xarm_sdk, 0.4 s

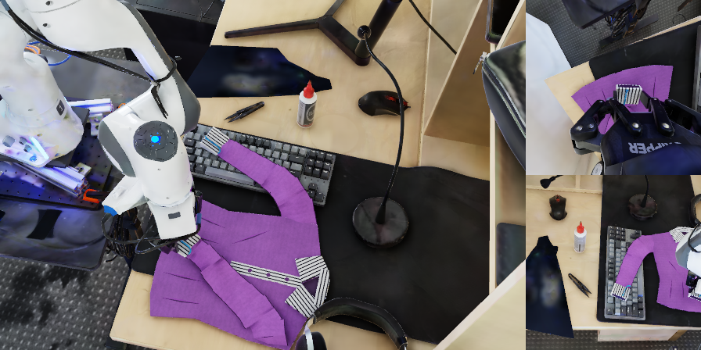R 368 -225 63, 0 0 -100, 38 93 0, 53. Camera 608 -701 1120, -8 52 -85, 99 16 1
arm.set_servo_cartesian([367.9, -225.0, 62.8, -179.8, -0.2, 157.8])
arm.set_gripper_position(512)

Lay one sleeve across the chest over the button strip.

arm.set_servo_cartesian([368.3, -226.3, 61.5, -179.7, -0.2, 157.8])
arm.set_gripper_position(336)
